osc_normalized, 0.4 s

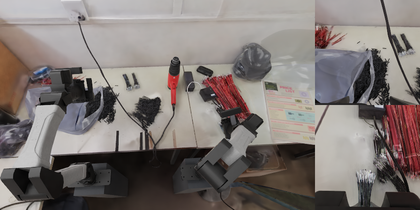R 182 -432 45, 59 -1 -81, 19 -97 15, 15. L 331 270 216, 71 0 -70, 1 -100 1, 74. Camera -109 -43 877, 50 -3 -87, -6 -100 1

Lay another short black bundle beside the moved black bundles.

[-0.001, 0.005, 0.069, 0.001, -0.002, -0.003, 1.00, 0.000, 0.000, 0.000, 0.000, 0.000, 0.000, -1.00]
